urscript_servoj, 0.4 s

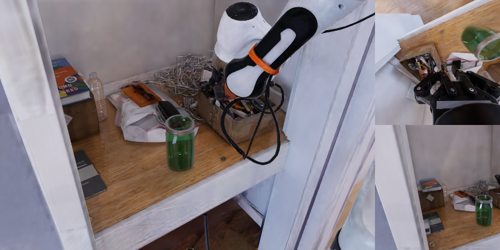R joints 17 0 -27 -143 -29 163 40, 545 -86 206, 34 -18 -92, 40 92 -3, 31. Camera -81 509 756, 64 -48 -60, -60 -80 0
servoj([0.3039, -0.0053, -0.4737, -2.4996, -0.4979, 2.8462, 0.7029])
rq_move(166)

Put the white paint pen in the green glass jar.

servoj([0.1693, 0.1691, -0.4430, -2.2943, 0.0849, 2.7114, -0.0769])
rq_move(167)
